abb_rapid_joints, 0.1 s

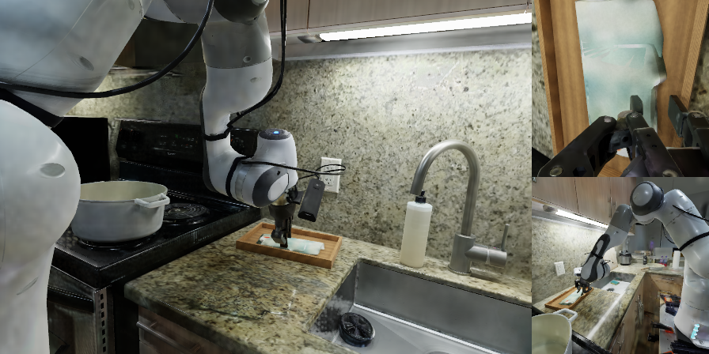R joints -5 32 9 -121 7 182 -106, 685 48 40, 46 9 -88, -87 -17 -47, 31. Camera -77 -314 377, 85 49 -19, 51 -86 5
MoveAbsJ [-4.8,32.2,9.4,-121.1,7.3,181.9,-105.8], vmax, fine, tool0;
g_MoveTo 30.6;

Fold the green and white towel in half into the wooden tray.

MoveAbsJ [-8.4,23.1,12.0,-125.4,7.8,176.5,-106.5], vmax, fine, tool0;
g_MoveTo 70.1;
